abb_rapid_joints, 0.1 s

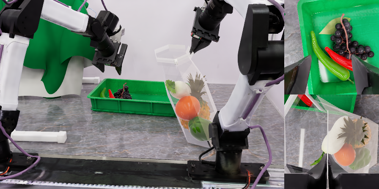R joints 11 56 72 -60 -10 19, 231 -217 281, 67 31 -67, 9 -94 -34, 1. L joints -31 110 87 -19 -17 -9, 462 73 146, 75 -13 -64, -23 -97 -7, 63. Camera -733 -149 489, 93 8 -35, 9 -100 0
T_ROB_R: MoveAbsJ [10.7,55.9,72.4,-59.8,-9.8,18.6], vmax, fine, tool0;
T_ROB_R: g_MoveTo 1.4;
T_ROB_L: MoveAbsJ [-31.4,110.5,87.1,-18.6,-16.9,-8.7], vmax, fine, tool0;
T_ROB_L: g_MoveTo 63.2;

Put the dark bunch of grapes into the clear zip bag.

T_ROB_R: g_MoveTo 0.0;
T_ROB_L: MoveAbsJ [-33.5,134.2,124.2,-55.0,-18.7,-16.4], vmax, fine, tool0;
T_ROB_L: g_MoveTo 83.5;
